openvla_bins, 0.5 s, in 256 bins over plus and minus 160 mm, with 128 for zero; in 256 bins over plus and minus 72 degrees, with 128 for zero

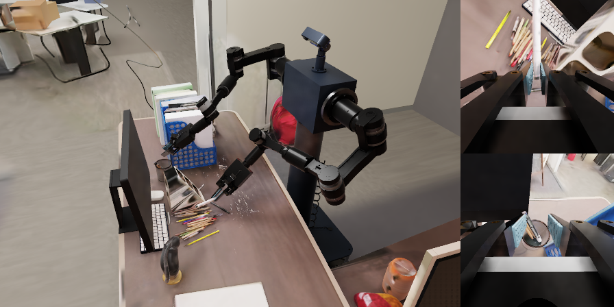R -332 -12 1738, -74 46 49, 1 -72 69, 36. L -67 203 1588, -65 73 21, -65 -68 32, 11. Camera 1154, 0 -83 -56

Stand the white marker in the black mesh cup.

157 110 88 113 144 115 115 128 128 128 128 128 128 20
